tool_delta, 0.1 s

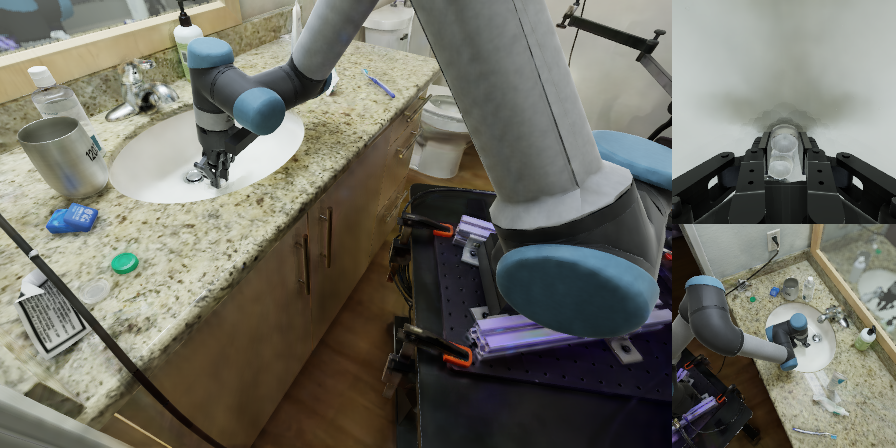R -259 488 615, -17 98 5, -38 -1 -93, 24. Camera 372, 3 72 69, 100 -4 0

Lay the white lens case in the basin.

R502501504500500500486
